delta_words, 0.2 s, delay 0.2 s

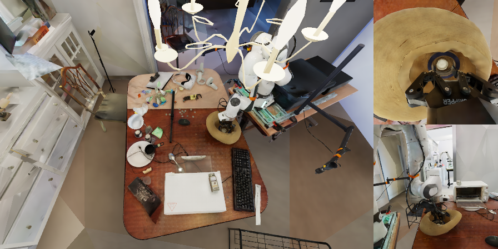R 330 1141 707, 0 100 0, 82 0 -57, 53. Camera 1195, 0 84 55, 100 0 0

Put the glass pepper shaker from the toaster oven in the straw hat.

R left 1 up 65 near 2 tipnear 1 ccw 3 close 1
